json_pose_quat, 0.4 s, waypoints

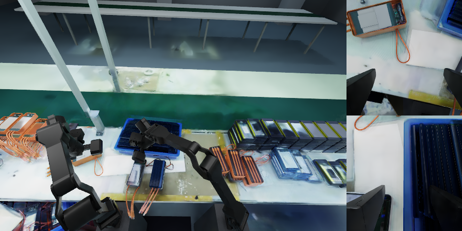R 310 215 86, 5 61 -79, 100 -9 -1, 54. L 210 407 198, 21 5 -98, 25 -97 1, 85. Camera -102 30 815, 68 -2 -73, 1 -100 3
{"right": {"position": [0.310, 0.215, 0.086], "rotation": [0.221, -0.700, -0.637, -0.235], "gripper": 0.054}, "left": {"position": [0.210, 0.407, 0.198], "rotation": [0.009, -0.986, -0.126, -0.110], "gripper": 0.085}}

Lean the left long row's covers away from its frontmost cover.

{"right": {"position": [0.332, 0.211, 0.082], "rotation": [0.217, -0.704, -0.638, -0.225], "gripper": 0.052}, "left": {"rotation": [0.010, -0.986, -0.126, -0.110], "gripper": 0.086}}
